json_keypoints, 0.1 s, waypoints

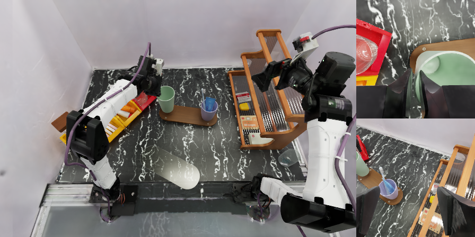R 327 -278 393, 88 42 -22, 42 -91 -4, 89. L 429 116 169, 60 -25 -76, -28 -96 9, 6. Camera -123 11 849, 51 2 -86, 0 -100 -2
{"right": {"points": [221.1, -328.7, 419.1, 303.5, -228.6, 395.1, 349.8, -327.7, 390.6]}, "left": {"points": [356.2, 146.0, 260.0, 424.9, 103.9, 170.1, 432.3, 128.8, 167.8]}}

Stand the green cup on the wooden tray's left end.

{"right": {"points": [217.8, -329.3, 429.1, 301.5, -229.5, 407.6, 348.0, -329.4, 407.5]}, "left": {"points": [355.3, 147.1, 261.8, 425.1, 107.2, 172.2, 430.9, 126.3, 170.4]}}
